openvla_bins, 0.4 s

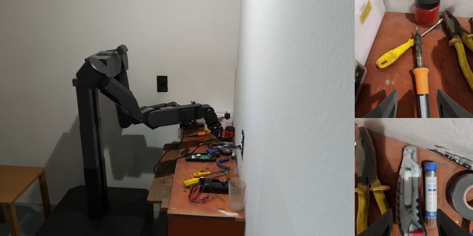R 231 101 1864, 39 83 39, 22 33 -92, 47. L 110 34 2006, 78 56 29, 7 38 -92, 44. Camera 802, 0 -94 -34

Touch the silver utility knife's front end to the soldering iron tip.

130 137 130 127 129 126 124 130 132 125 121 119 130 111
